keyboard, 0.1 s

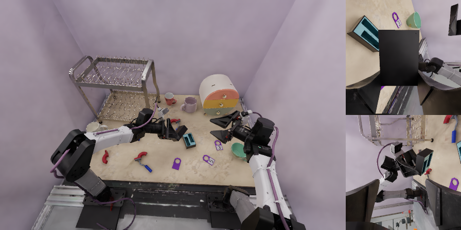R 186 527 359, -69 18 70, 20 98 -5, 89. L 6 645 372, 91 38 14, 41 -82 -41, 62. Camera 801, -1 78 63, 100 1 0

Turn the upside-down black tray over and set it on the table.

R> r1 L> d8 r10 s2 k3 e1 l3 x12
